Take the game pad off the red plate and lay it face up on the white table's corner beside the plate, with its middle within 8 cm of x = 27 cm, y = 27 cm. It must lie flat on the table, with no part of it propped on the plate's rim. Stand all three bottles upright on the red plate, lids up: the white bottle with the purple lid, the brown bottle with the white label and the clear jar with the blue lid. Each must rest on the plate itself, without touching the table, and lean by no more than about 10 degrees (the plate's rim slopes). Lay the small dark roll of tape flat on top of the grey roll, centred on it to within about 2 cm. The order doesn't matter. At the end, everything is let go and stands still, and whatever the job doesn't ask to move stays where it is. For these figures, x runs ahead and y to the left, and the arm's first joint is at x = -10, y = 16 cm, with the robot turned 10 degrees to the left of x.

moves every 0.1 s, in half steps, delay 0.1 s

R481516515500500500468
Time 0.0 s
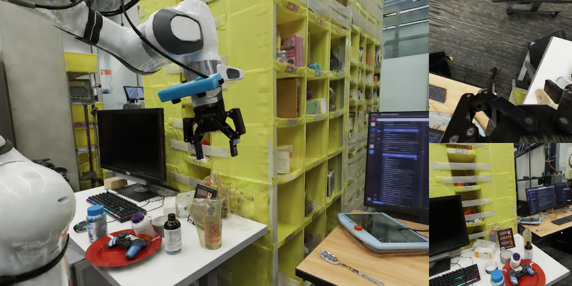C507 R499531397511599492414514549088e400455324

R459532531500500500468
R442544544500500500471
R432552554502500501481
R430554553504502501491
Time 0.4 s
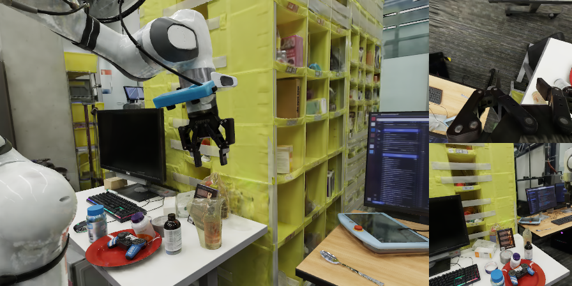C507 R494535401511599491413514548061e400455325

R431554551506502500500
R434556550508502501500
R434556550508502501500
R434556548506502502500
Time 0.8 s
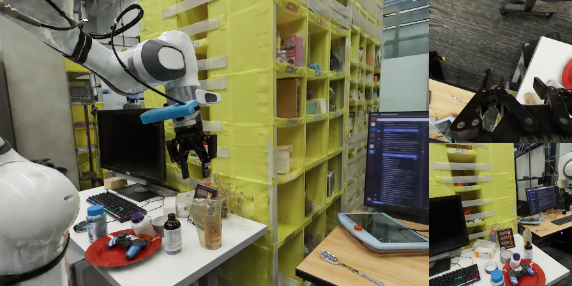C507 R484544408510599491413513548056e401455325

R434558548506502502500
R434558548506502502500
R436560549505502504500
R436562551505502504500
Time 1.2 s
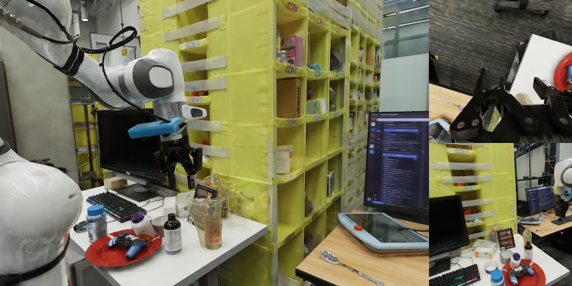C507 R475552415509599493412511547056e402455325

R437562551505502504500
R437562551
R437562551503502503500
R437562553503502503500
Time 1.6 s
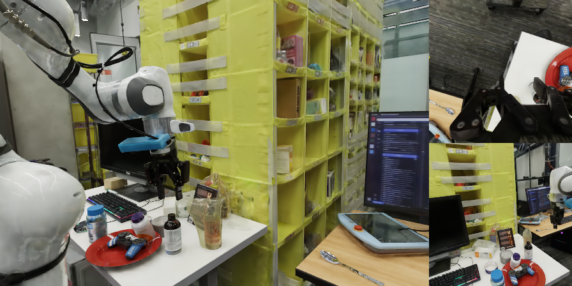C507 R465561422508600494412509547056e404453329

R437562553505502504500
R437562553505502506500
R436562551503502505500
R437562551
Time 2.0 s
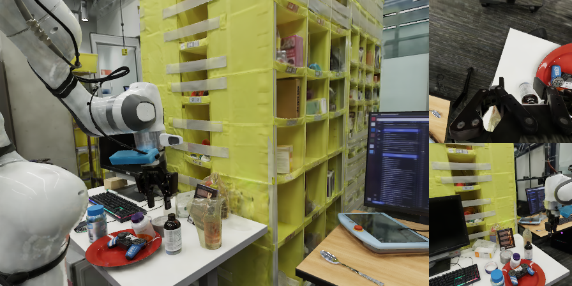C507 R456570429506600496411507546056e408451335

R437562553503502503500
R435564553503502505500
R435564553503502505500
R435566553503502505500
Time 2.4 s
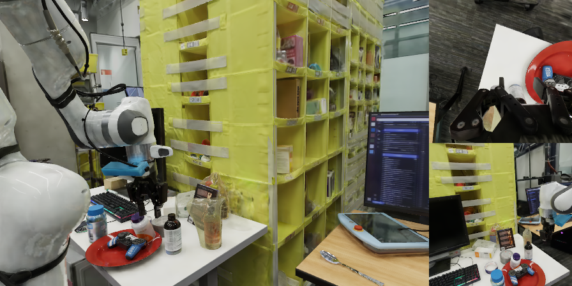C507 R446579436505600497411506545056e412449344

R436564555503502505500
R436564557503502505500
R434562561502502507500
R436560562502502507500
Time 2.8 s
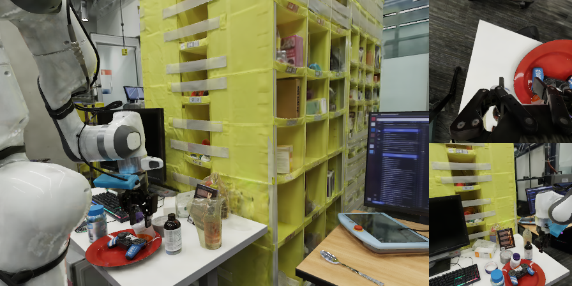C507 R437589442504600498410505544056e416449355

R444556558502504507500
R454546551503504505500
R463538543
R469530538
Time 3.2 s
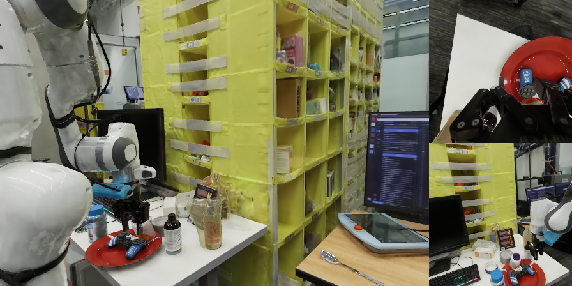C507 R429596448501600499410502545056e419450366

R475524534
R480520531
R483518528502500501500
R486516525
